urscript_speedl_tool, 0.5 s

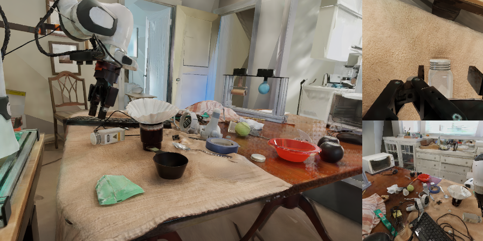R -258 146 652, -18 95 -25, -72 4 69, 63. Camera 243, 1 22 98, 100 -6 0

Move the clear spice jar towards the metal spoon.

speedl(in_tool([0.000, 0.000, -0.003, 0.01, 0.00, 0.01]), a=5)
rq_move(74)
